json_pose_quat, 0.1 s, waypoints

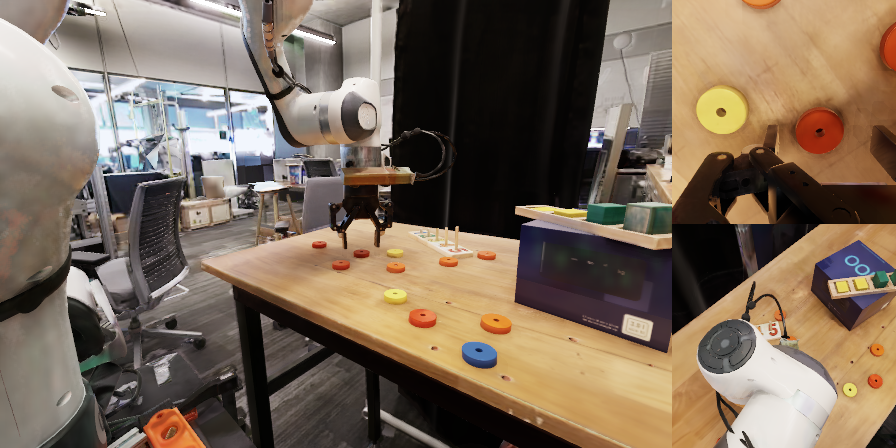R 565 205 24, -3 -2 -100, -86 52 2, 66. Camera 62 -304 232, 63 75 -21, 76 -65 -3
{"arm": {"position": [0.565, 0.205, 0.024], "rotation": [0.017, 0.491, -0.871, 0.001], "gripper": 0.066}}

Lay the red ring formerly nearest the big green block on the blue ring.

{"arm": {"position": [0.567, 0.206, 0.017], "rotation": [-0.001, 0.491, -0.871, 0.003]}}
